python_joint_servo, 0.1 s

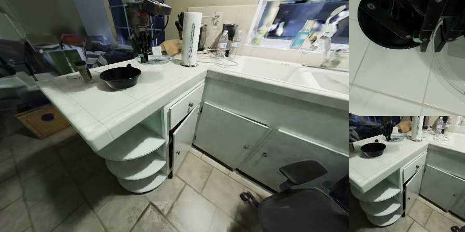R joints -11 39 -16 -63 9 101 -96, 690 -273 111, 0 -2 -100, 94 -35 0, 15. Camera 160 -410 236, 77 0 -64, 2 -100 2
arm.servo_j([-0.199, 0.677, -0.274, -1.098, 0.149, 1.771, -1.669])
arm.gripper.move(0.015)

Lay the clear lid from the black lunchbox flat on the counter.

arm.servo_j([-0.273, 0.862, -0.243, -0.836, 0.182, 1.735, -1.724])
arm.gripper.move(0.000)
